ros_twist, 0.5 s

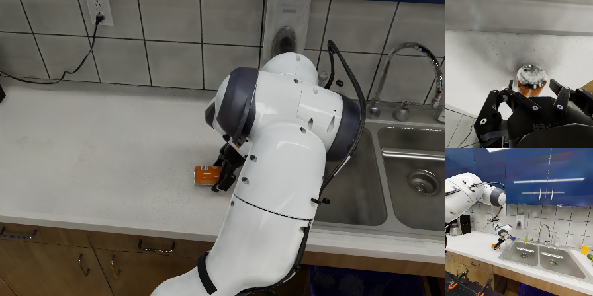R 592 92 209, -3 50 -87, -100 -6 0, 86. Camera -197 -7 1177, 69 7 -72, 9 -100 0

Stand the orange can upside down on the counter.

twist: {linear: {x: -0.001, y: 0.000, z: 0.001}, angular: {x: 0.00, y: 0.00, z: 0.00}}
gripper: {position: 0.082}
